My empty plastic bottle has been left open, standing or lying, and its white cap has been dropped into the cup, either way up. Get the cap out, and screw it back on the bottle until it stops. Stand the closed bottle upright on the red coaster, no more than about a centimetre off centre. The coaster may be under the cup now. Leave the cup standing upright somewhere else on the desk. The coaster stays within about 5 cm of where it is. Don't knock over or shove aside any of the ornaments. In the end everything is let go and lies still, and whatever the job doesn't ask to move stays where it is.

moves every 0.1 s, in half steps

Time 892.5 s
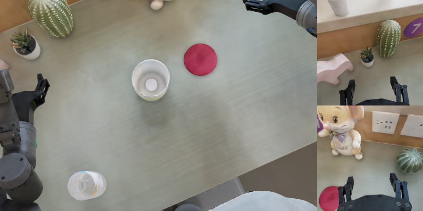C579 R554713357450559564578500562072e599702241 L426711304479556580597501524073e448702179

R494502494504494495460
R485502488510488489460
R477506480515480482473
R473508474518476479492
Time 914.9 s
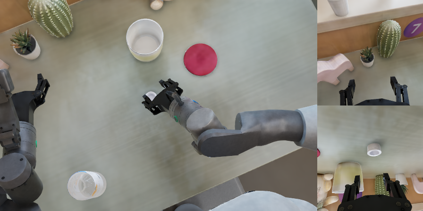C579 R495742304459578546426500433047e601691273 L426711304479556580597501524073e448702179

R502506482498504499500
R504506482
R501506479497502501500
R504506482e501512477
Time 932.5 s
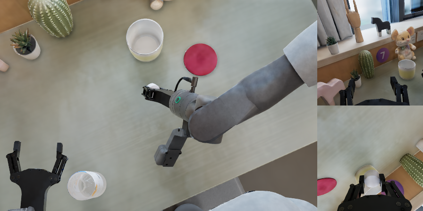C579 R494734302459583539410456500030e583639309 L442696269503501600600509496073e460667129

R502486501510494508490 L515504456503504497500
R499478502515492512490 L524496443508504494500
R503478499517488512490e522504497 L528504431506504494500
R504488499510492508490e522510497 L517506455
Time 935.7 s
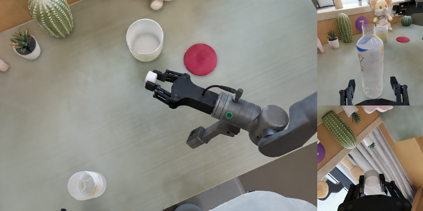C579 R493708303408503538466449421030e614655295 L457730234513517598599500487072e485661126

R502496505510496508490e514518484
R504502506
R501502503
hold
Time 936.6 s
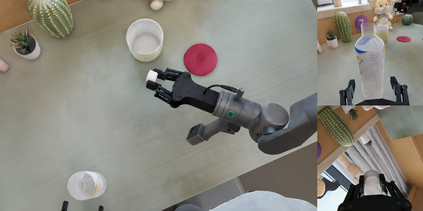C579 R493708303407500537468450420030e615657293 L457732238513518597599500487072e486664127

L507500536
L505500529
L504500525
L502498524e487510502
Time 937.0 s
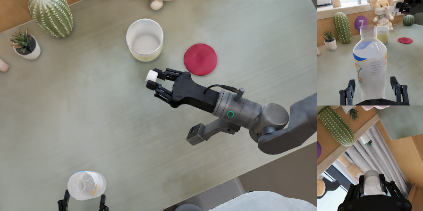C579 R493708303407500537468450420030e615657293 L458733245513518598599500487072e486668129

L504500520e485508501
L506500515
L504498514
L504500514
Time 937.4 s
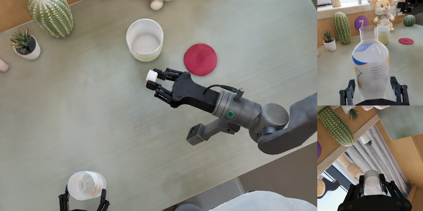C579 R493708303407500537468450420030e615657293 L459733248513518598599500487072e484670130

L503500516
L502498511
L502498507
hold
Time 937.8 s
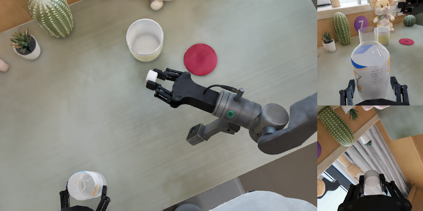C579 R493708303407500537468450420030e615657293 L459733249513517598599500487072e484671130

hold
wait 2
L500498500500502500460
L500500500500502500460
L500500500500500500460
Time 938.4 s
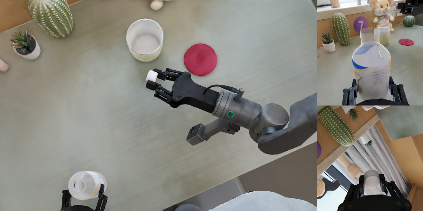C579 R493708303407500537468450420030e615657293 L459733250513517598599500486059e484671130

L500500500500500500460
L500500500500500500460
L500500500500500500460
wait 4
L498482506
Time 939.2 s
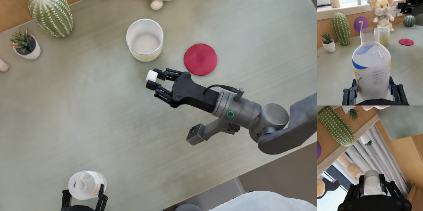C579 R493708303407500537468450420030e615657293 L459732250513517598599500486059e484671130

L495464513
L491450526500502506490
L491446537502504513490
L494456549504508527490
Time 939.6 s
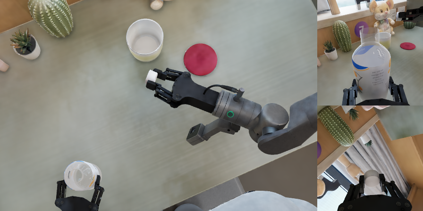C579 R493708303407500537468450420030e615657293 L458724256515519597598507484059e482671130

L496472554503510535490
L497476558505510535490
L499476559507510536490
L498476561507512536490
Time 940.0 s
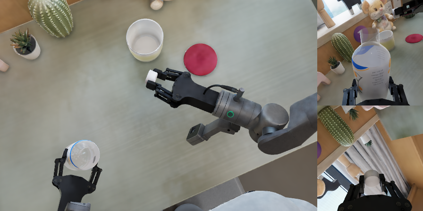C579 R493708303407500537468450420030e615657293 L457720267517521596591534477059e479678134

L498476561505512535490
L498476561507510536490
L500476561507510536490
L501478559505512535490e454536535
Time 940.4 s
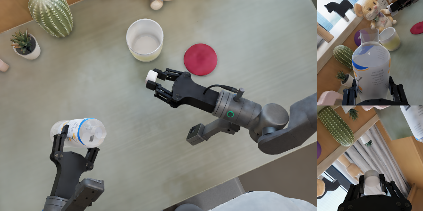C579 R493708303407500537468450420030e615657293 L457717279518524595576557471059e473686141

L500478561505512535490e449534538
L501480559505512535490
L501480559507512536490
L499486559505512535490
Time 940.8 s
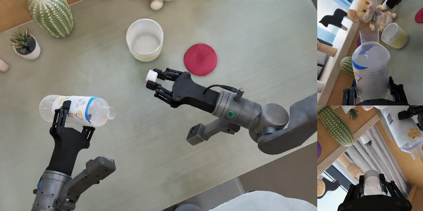C579 R493708303407500537468450420030e615657293 L457714291520526594555577467059e463693149

L499486559505512535490
L500488557504512537490
L500488557504510537490
L501488559503510535490
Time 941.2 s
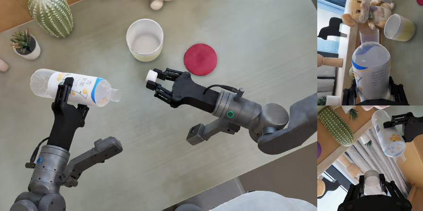C579 R493708303407500537468450420030e615657293 L456712302519529594529589466059e455697160

L501490559503512535490
L499490559504512537490e450508559
L500490555505512535490e453504558
L501492534502508520490
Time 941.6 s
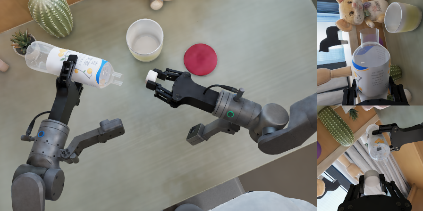C579 R493708303407500537468450420030e615657293 L456710313519532593504594467059e446699171

L502494530502506518490
L504498531502508524490
L506496532501508522490
L502498518500504513490
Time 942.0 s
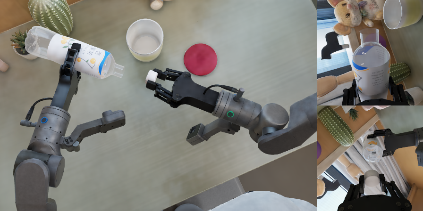C579 R493708303407500537468450420030e615657293 L456709318518534592489594468059e443700176

L509498503
L516502497
L518500496
L518502496
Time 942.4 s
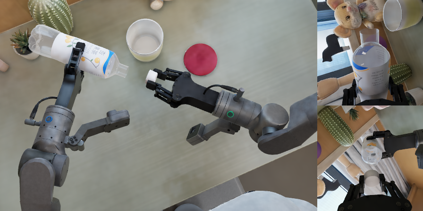C579 R493708303407500537468450420030e615657293 L459709318518534592488594468059e443700177

L516500497
L516500497
L514500496499500502490
L510502497
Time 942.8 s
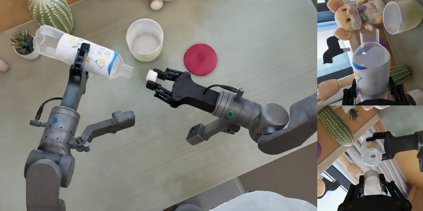C579 R493708303407500537468450420030e615657293 L461709318518534592487594468059e444700177

L504502499
hold
hold
R496500501
R489502502
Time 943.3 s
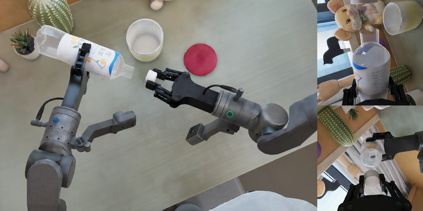C579 R493708303407500537468450420030e615657293 L462709318518534592487594468059e444700177

R489502502
R489502502
R489502502e504510493
R489500501e508512490
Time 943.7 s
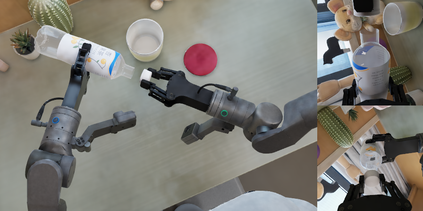C579 R490708304407500537468450420030e613659293 L462709318518534592487594468059e445700177

R491500501
R490502503
R489502502501498498490
R489502502
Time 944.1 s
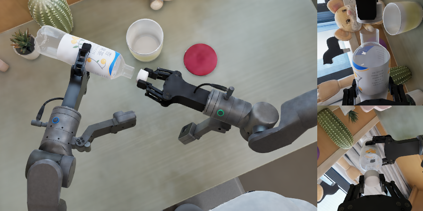C579 R488708304407501537468450420030e613661293 L462709318518534592487594468059e445700177

R488498504
R489498502e499510496
R488498504e500510494
R490500505
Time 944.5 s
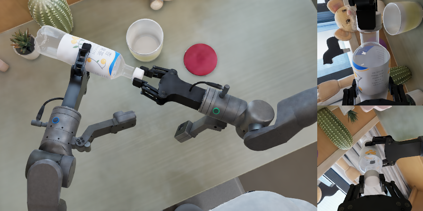C579 R486708305407501537468450419030e612662293 L462709318518534592487594468059e445700177

R492500504
R490500503
R489500502
R491500501
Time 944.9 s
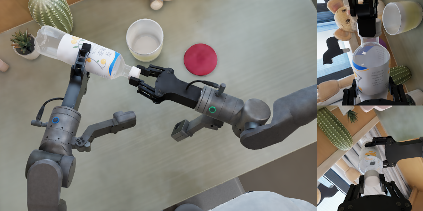C579 R484708305407500537468450419030e611663293 L462709318518534592487594468059e445700177

R490500503
R488500504
R490498503
R490498503
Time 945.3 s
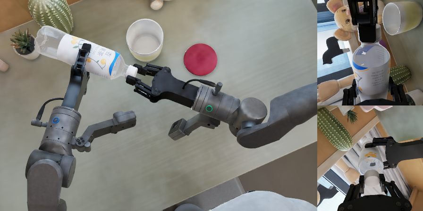C579 R483708306407501537468450419030e610663294 L462709318518534592487594468059e445700177

R488500504
R490500503
R496498501
L504498499
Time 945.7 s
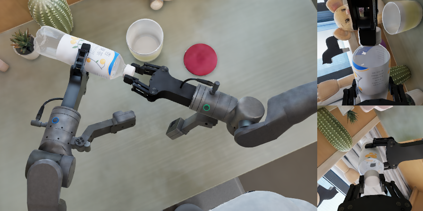C579 R481708306407501537468450419030e609664294 L461709318518535592487594467059e445700177

R500500500 L504498499
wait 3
R500500500471500511490
R500500500441500524490
R500500500433500528490 L504498499
R500500500432500525490 L504498499
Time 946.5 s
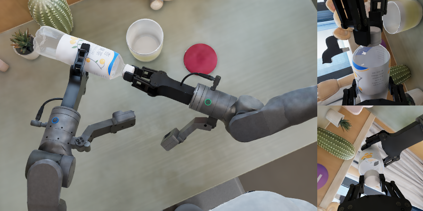C579 R481708307407500537479418447030e611666291 L461709318517535592487594467059e445700177

R500500500432500525490 L504498499
R500500500431502527490 L506498500
R502500501433502528490 L506498500
R502500501433500528490 L506498500
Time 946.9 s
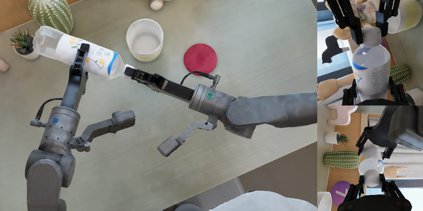C579 R481708307407500537495401490030e613670287 L461709318517535592487594467059e445700177

R502502501431500527490e514522471 L506498500
R502502501432500525490e514522471 L506498500
R500500500500500500490 L506498500
R500500500500500500490 L506496500
